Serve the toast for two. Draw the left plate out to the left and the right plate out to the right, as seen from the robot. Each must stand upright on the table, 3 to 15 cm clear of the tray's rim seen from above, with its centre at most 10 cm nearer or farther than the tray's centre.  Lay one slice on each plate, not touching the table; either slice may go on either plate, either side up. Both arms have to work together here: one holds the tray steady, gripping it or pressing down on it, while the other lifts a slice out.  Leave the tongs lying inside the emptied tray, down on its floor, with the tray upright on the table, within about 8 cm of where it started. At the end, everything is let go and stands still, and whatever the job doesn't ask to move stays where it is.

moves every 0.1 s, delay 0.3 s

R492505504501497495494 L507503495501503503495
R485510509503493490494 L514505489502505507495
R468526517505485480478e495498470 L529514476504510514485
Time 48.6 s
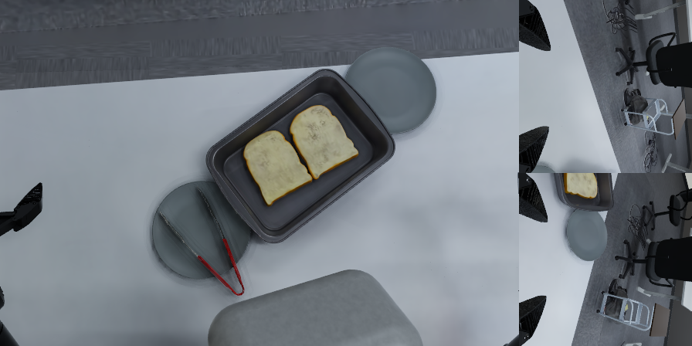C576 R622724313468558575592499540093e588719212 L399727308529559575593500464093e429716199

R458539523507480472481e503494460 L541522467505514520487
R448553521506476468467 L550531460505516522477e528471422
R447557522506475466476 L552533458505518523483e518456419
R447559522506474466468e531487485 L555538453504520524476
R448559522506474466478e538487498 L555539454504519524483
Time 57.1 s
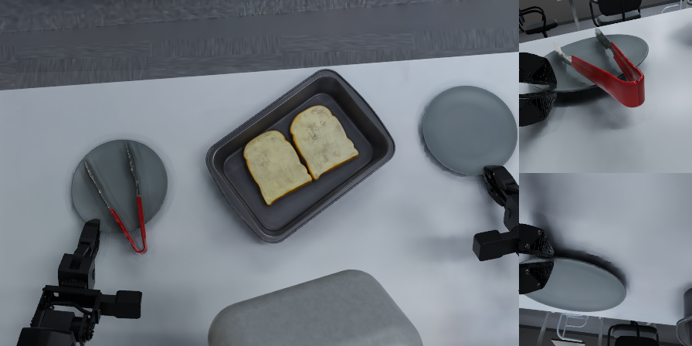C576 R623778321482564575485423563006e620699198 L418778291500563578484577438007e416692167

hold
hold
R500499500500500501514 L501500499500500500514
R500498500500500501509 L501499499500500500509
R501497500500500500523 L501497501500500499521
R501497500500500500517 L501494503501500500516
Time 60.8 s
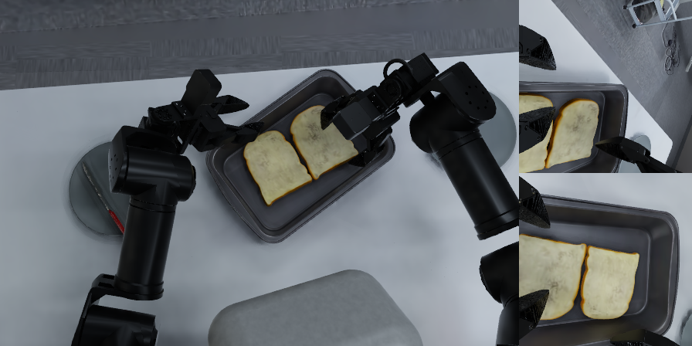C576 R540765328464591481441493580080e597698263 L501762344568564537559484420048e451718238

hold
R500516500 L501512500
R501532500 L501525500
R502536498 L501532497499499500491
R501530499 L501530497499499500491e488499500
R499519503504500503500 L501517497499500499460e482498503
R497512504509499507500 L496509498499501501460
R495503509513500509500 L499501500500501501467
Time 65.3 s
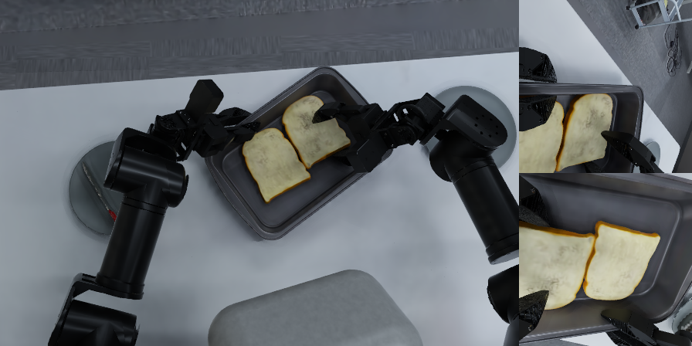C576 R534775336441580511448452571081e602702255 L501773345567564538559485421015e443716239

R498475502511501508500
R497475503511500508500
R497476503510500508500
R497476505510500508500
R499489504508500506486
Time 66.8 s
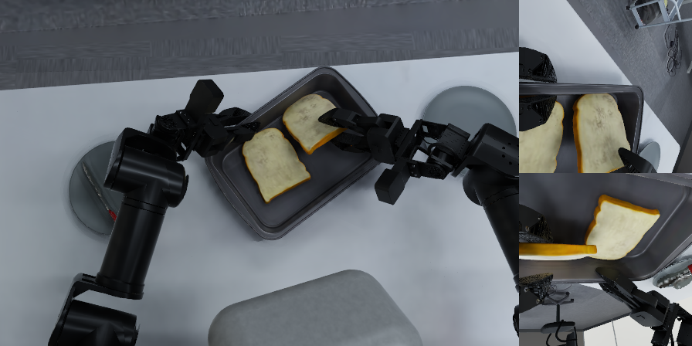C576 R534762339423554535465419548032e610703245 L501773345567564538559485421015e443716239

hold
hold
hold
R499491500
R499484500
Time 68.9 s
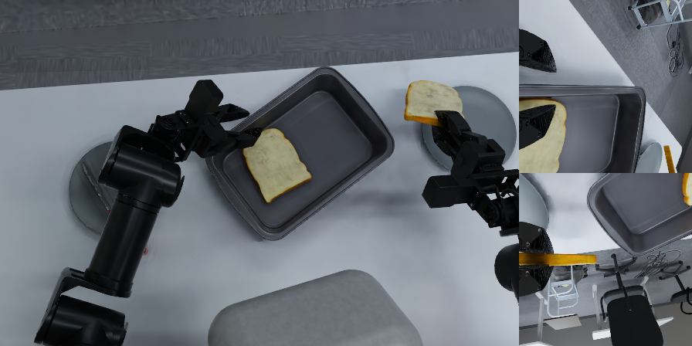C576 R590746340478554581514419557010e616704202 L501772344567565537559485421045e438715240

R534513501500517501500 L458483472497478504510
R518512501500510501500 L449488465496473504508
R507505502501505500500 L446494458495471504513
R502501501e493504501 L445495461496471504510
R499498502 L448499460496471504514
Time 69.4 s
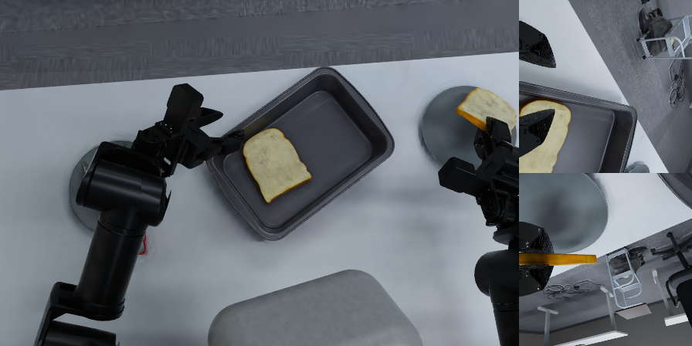C576 R615753339511554583535419547010e605710199 L487760337551569550579486440056e436717229

R500499502 L447501461496470504510
R501499501 L449504461495471503509
L449506462495471504505
L451508465496472504500
L442510464495470506500e484494469
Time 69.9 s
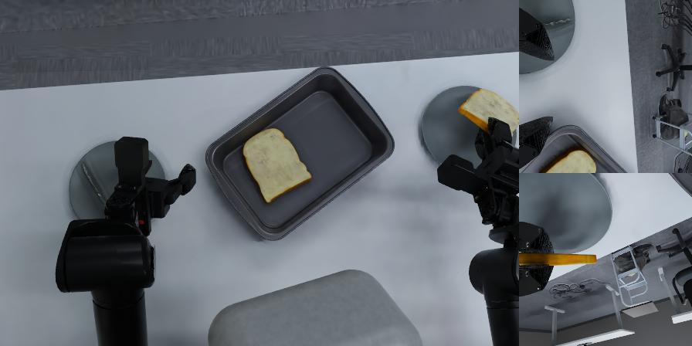C576 R616754339514554583537419546010e603712199 L455761317511578562599492492073e451722206

L449512468496474505500e488494473
L460513472496479503500e492495478
L484509486498491501500
L503500501
L507497504
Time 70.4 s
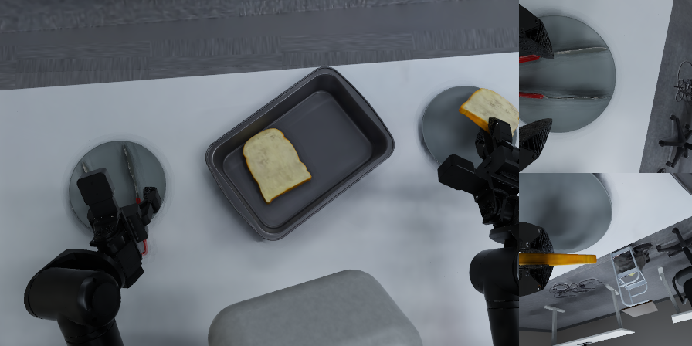C576 R616754340514553583537419546010e603712199 L433766302480581554594500535077e453720195

L506496504
L506496504
L505497504
L503497503
L502498502
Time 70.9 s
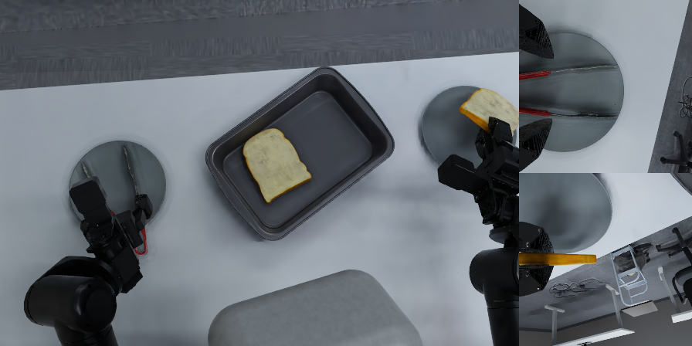C576 R616754340514553583537419546010e603712199 L431768299477582552592501539077e453719192

hold
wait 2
R499506501 L504503493
R498512502 L507507485500498500500
R497516502 L506517486
R497516502 L505523493e480494487
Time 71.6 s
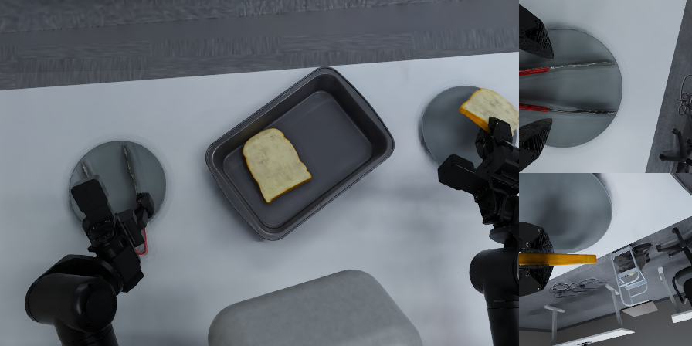C576 R616754340514553584537419546010e603712200 L432767300478581553592500539077e452719191

R497513501498500501508 L502523496e473494491
R497511499497500503508 L499522494
R497508499497500503519 L501513496
R498508498496500503515 L501506497
R498510499495500504523 L500502498e480496499
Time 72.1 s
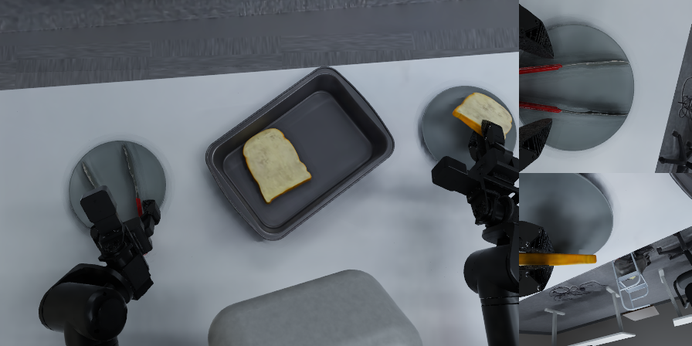C576 R615761340513555583538420547013e602713201 L433775297477581554591500541077e446716185

R498512499494500505516 L499502498e474495499
R498512498494500505522 L498504497
R498512499494500504515 L501502498
R498512498494500504516 Le481495501
R496511498495500504510 Le476494501
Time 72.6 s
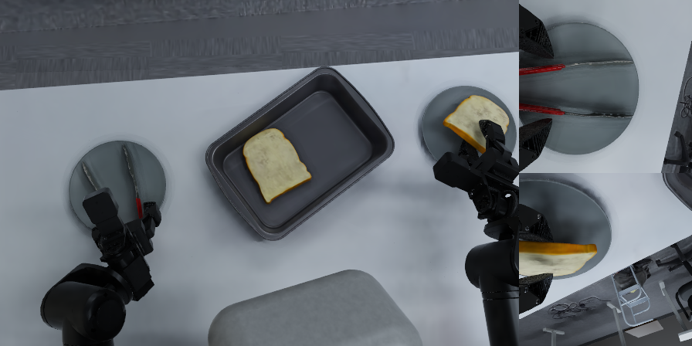C576 R614766339509562578543428553041e602713203 L433777297476581553592500540077e440715184

R494508494496500503510 L499501498
R492506490496500503506 L501501499
R488501487497499503506
R486497485497499502500 Le481495502
R487485484498500501507 Le481494502
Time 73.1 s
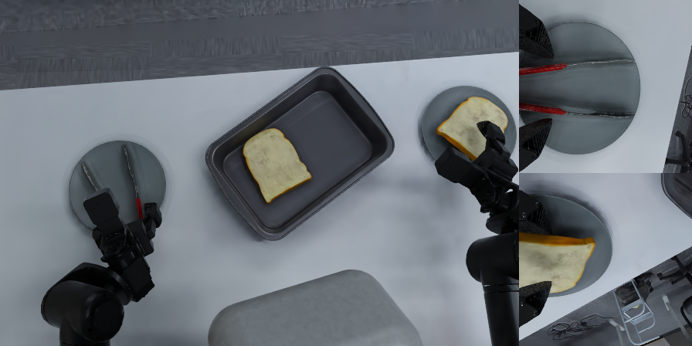C576 R612771337505569572548435559060e602713205 L433777297477582553592500540077e436714184

R487475485500500500506
R492483492
R497495497
hold
hold
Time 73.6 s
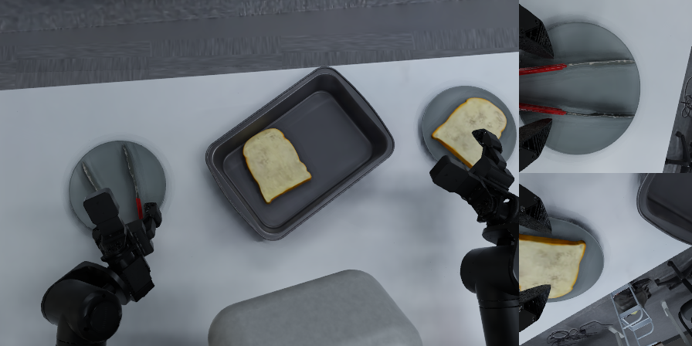C576 R606765330502571570549438561069e601712200 L433777297477582553592500540077e432712184

hold
hold
hold
hold
L500500500500500500460
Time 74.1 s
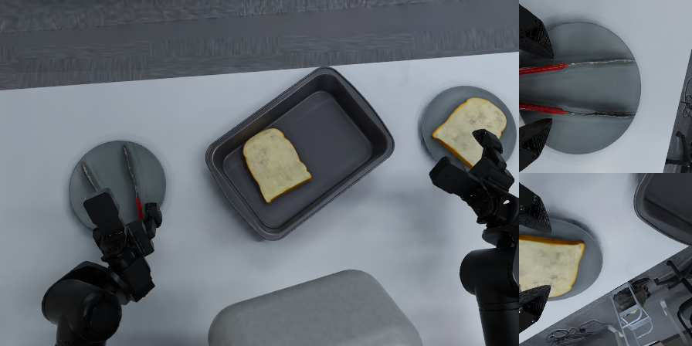C576 R606765330503571570549438561070e601712199 L434777297477582553592500540077e431712184

L500500500500500500460
L500500500500500500460
L500500500500500500460
L500500500500500500460
L500500500500500500469
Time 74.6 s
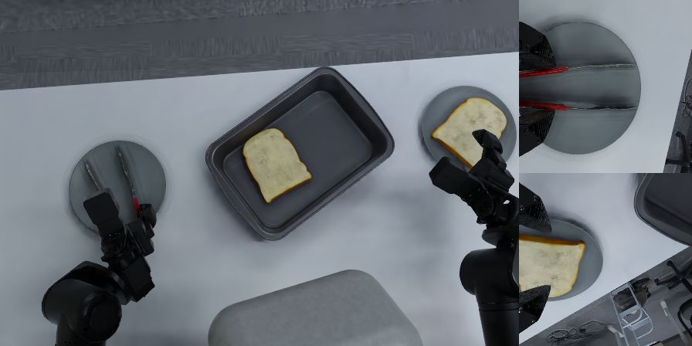C576 R606765330503572570549438561070e601712199 L434777297477582553592500540046e431712184

L500500500500500500476
L500500500500500500476
L500500500500500500476
L499489500
L499477500
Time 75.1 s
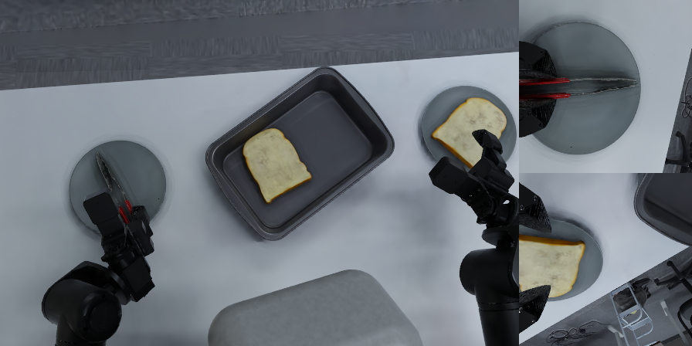C576 R606765330503572570549438561070e601712199 L434777297477582553592500540024e431712184

L476475514501507500490
L455480526501513500490
L428486535501514503490
L426492537501516502490
L423499536501517502490
L424504535501517503490
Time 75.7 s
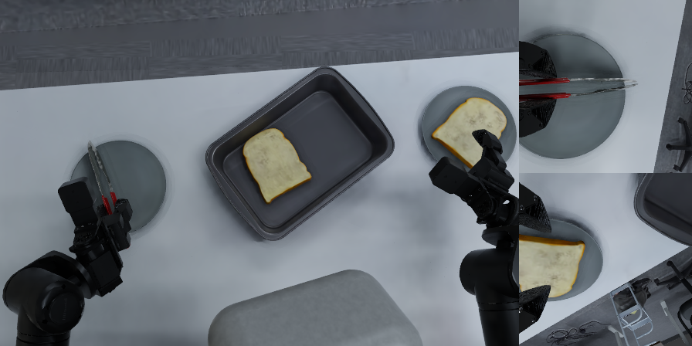C576 R606765330503572570549438561070e601712199 L424770301486583554596498527024e420708189

L436512528500514503490e467469531
L449518522499512502490e480480530
L474520512499507500490
L488517505
L501511501
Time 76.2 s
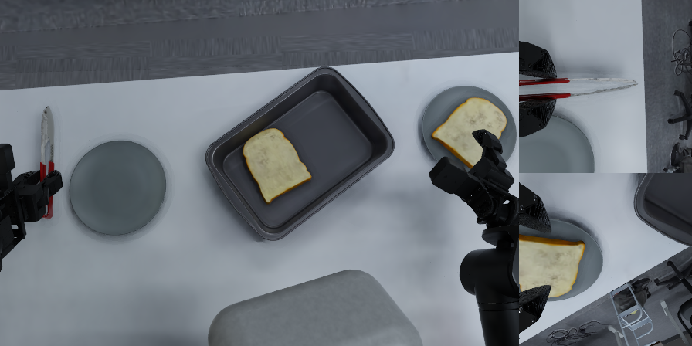C576 R606765330503572570549438561070e601712199 L393772316500582558600500500024e396692203

L502503501
L502499502
L501499502
L501499502
L501499501
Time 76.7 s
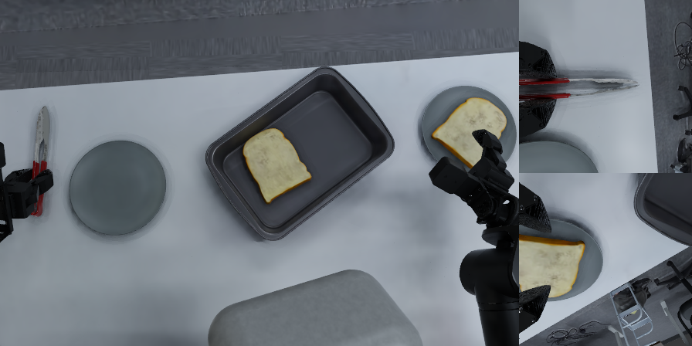C576 R606765330503572570549438561070e601712199 L386779319503582557600500494024e394690208

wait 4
R493499497498495501500 L500499501500500500514
R485498495496491502500
R471493490493482505494 L500499500500500500526
R457490485490473507494 L500498500500500500518
R452487482489467507490 L500498500500500500536
R447487482488465508492 L500499500500500500529
R446488482487465508489 L505486499500501501521
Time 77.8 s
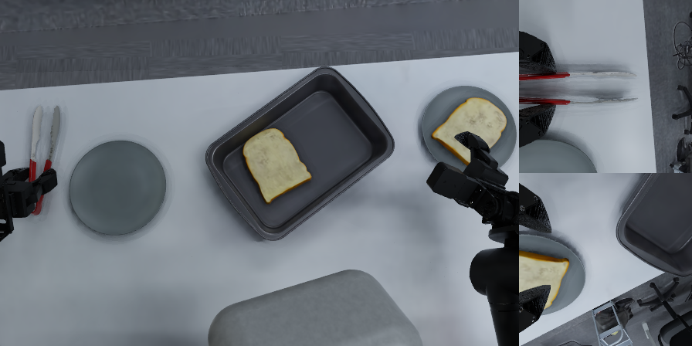C576 R597765327489576564542445572069e606710199 L386778319504582557600500494039e394691208

R444488482487464509492 L510473499501502501508
R443490483488464509492 L530470501503508503500
R444492484488464509495 L549476498503512504500
R446498485488467508500 L566483496503516504500
R450502488489470508500 L570484497503516504500
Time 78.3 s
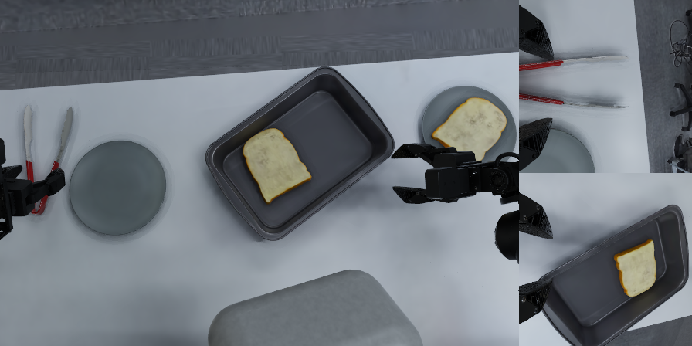C576 R565759313444581517487471595054e618703218 L390771320504581558600501491075e393689206

R464506492492478506500 L572488496503517505500e507510502
R479508498495486504500e487493535 L573488497503517505500e509514507
R492505501498494502500e502488520 L576489498504517503500
R501502502 L575489499504517504500
R502500501 L574492497503517504500
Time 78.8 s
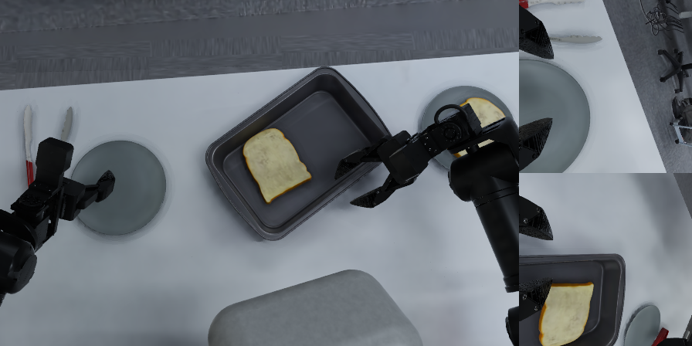C576 R543759304437572472445484582051e608705243 L418763319511579560594511468075e393689204

L576491498504517504500
Re510490504 L575492498504516504500e521523529
Re512488505 L577493497504517504500e526524532
R503500500 L579493497504517503500
L578495497504517504500
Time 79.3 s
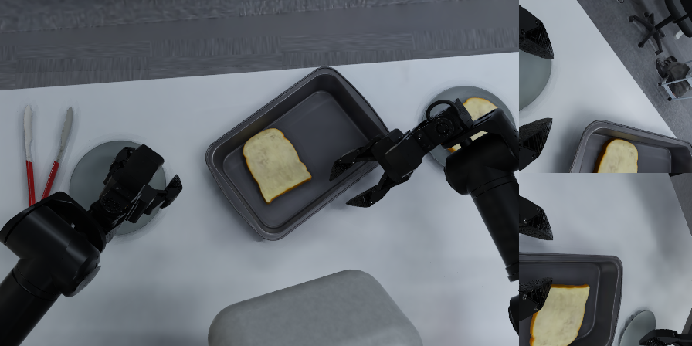C576 R540760304437570467441484579051e609702248 L457758318523577560578522442075e399696216

L577497497504517504500
L576499497503518504500
Re509490505 L571504497503517505500
Re509489505 L565506498504515505500
R502501500 L547510496502511503500
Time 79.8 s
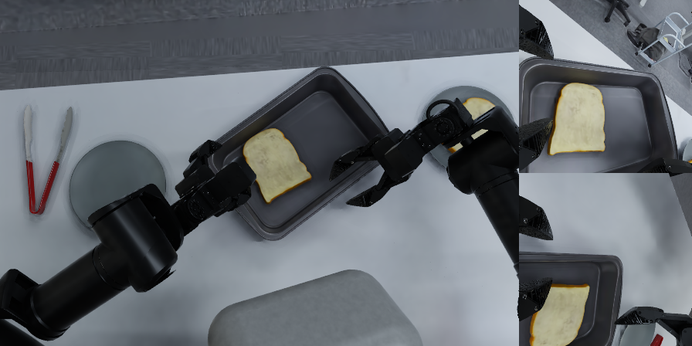C576 R541760304437571467441484579051e611700249 L491756318533575558560531426075e411704232

L530510497501507502500
L512507500501503502500
L505502500
hold
hold
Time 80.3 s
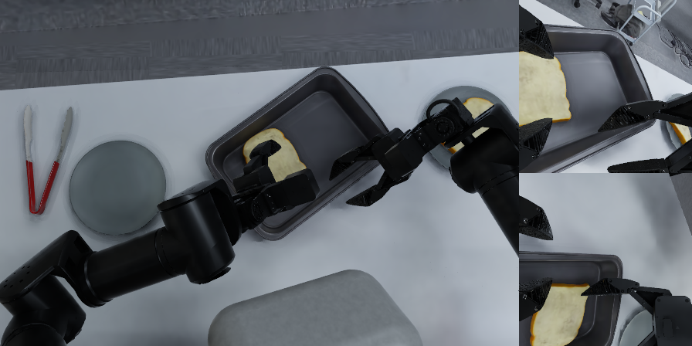C576 R541760304437571467441484579051e613697250 L518759317540575553540537416075e424706248

hold
hold
hold
R500513500 L501514500
R500526501 L500529500
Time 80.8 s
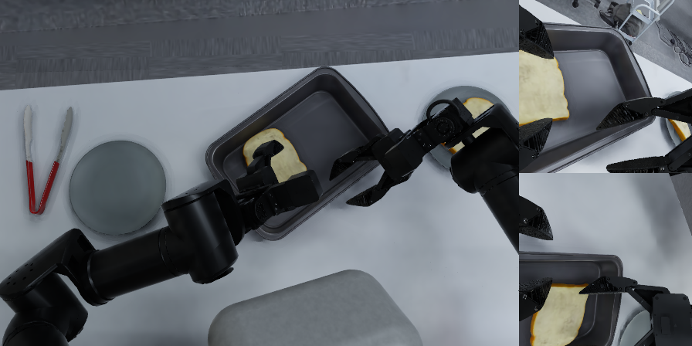C576 R541760304437571467441484579051e613697251 L519759317540575553539538416075e425706248

R499530499499499499490 L497538497
R499526500499500499490 L496537496
R499514501500500500460 L497529497
R500505500500500500460 L498524497
R499500501500500500466 L499513499
R500501500500500500485 L499505498
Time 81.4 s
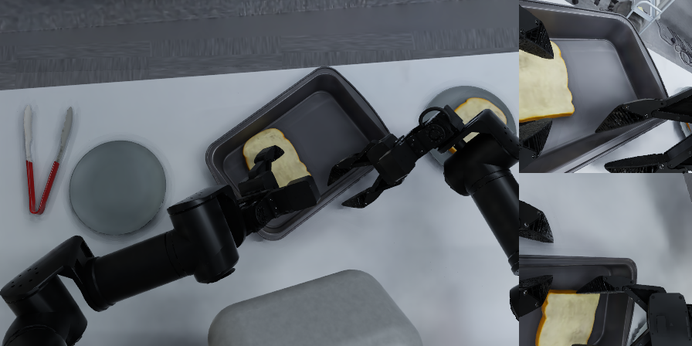C576 R541771304438571467441484579044e608699253 L519771318541574553539538416075e425707246

R500501499500500500488
R500501499500500500488
R500501499500500500488
hold
hold
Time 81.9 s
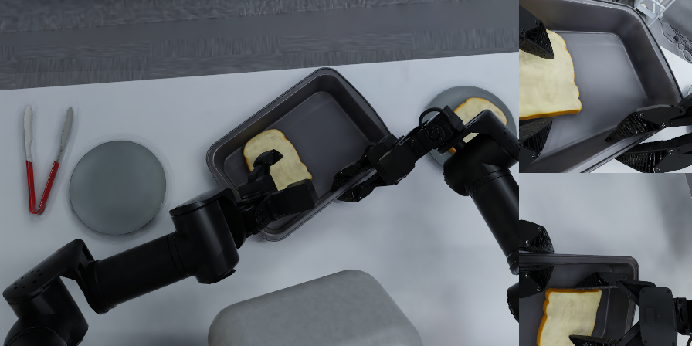C576 R541772305437571468441484579013e607700253 L519776317541575552539538416075e425708245

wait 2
L500502501
L500504501
L500505500
L501505499
L501506499
L501506499
L501506498
L500500500
L500500500500500500500
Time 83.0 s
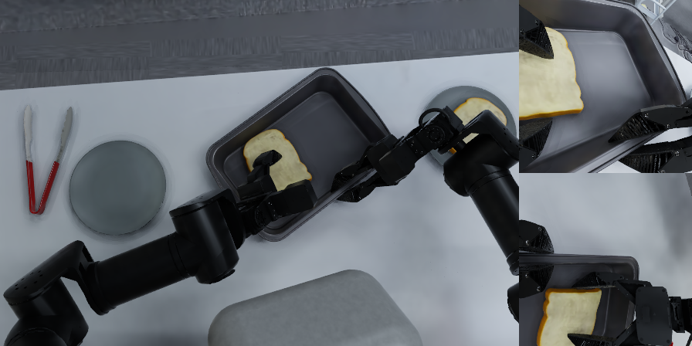C576 R541772305437571468441483579013e607700253 L519778318541574553539538416075e425708245

hold
hold
hold
L498502500500501501500
L497503500501501502500
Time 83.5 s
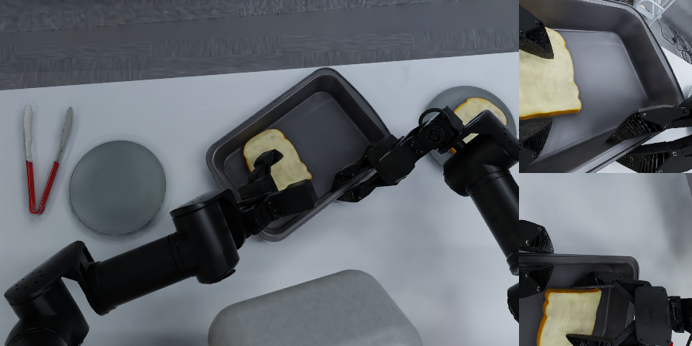C576 R541772305437571468441483579013e607700253 L519778318541574553539538416076e425708245

L494502505503501502500
L492502508504501503500
L489502510504500503500
L488502511504499503500
L489502508502499502500
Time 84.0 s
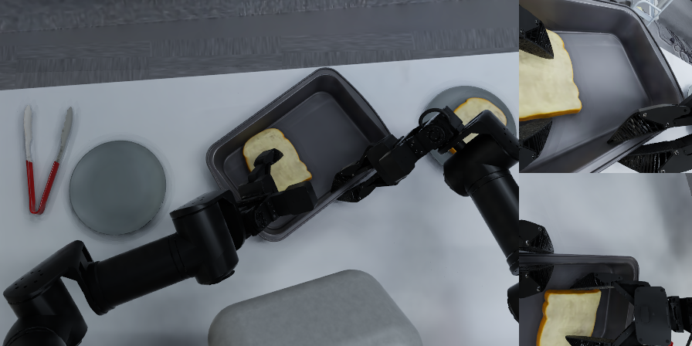C576 R541772305437571468441483579013e607700253 L519778319541573555537541417076e425708245

L490503506
L490498506502499503500
L490492506503499503500
L491486507504499503500
L493482509506498503500
